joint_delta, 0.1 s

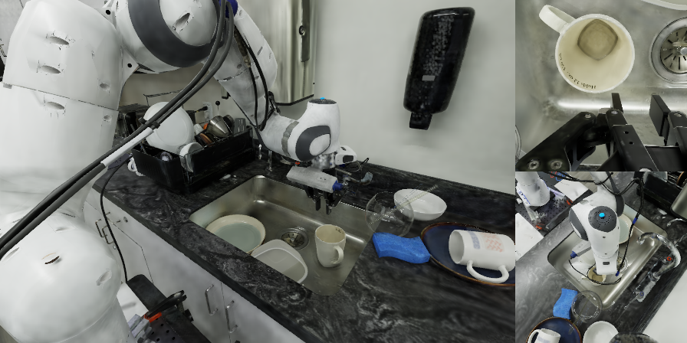R joints 4 26 -10 -114 7 147 -11, 636 -68 27, 12 -2 -99, 1 100 -2, 32. Camera 4 -368 498, 66 60 -44, 66 -75 -5

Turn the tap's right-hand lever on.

R472506503608471452369501
